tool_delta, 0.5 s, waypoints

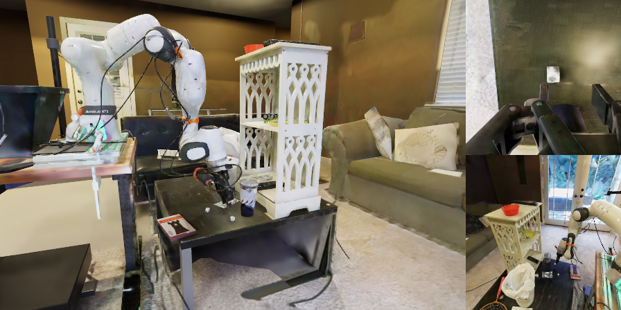R -26 436 1013, 20 97 11, -47 -1 89, 42. Camera 517, 0 21 98, 100 0 0

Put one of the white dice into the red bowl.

R498493503500498497501
